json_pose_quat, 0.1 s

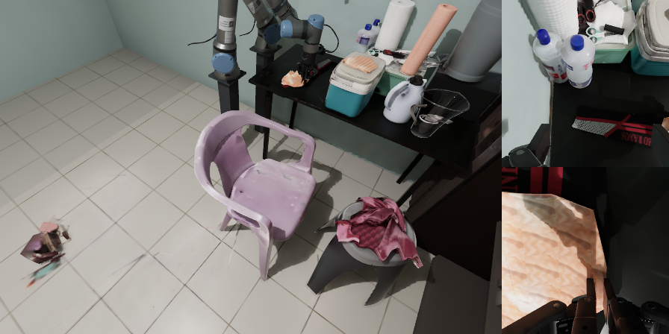R 427 -59 42, 0 0 -100, 99 -12 0, 9. L 382 260 433, 50 -1 -87, -3 -100 0, 88. Camera 899 -1224 802, -36 51 -78, 81 58 1
{"right": {"position": [0.427, -0.059, 0.042], "rotation": [0.001, 0.748, 0.664, -0.003], "gripper": 0.009}, "left": {"position": [0.382, 0.260, 0.433], "rotation": [0.003, 0.966, -0.012, 0.260], "gripper": 0.088}}

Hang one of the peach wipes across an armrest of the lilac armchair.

{"right": {"position": [0.428, -0.058, 0.044], "rotation": [0.001, 0.748, 0.664, -0.002], "gripper": 0.000}}
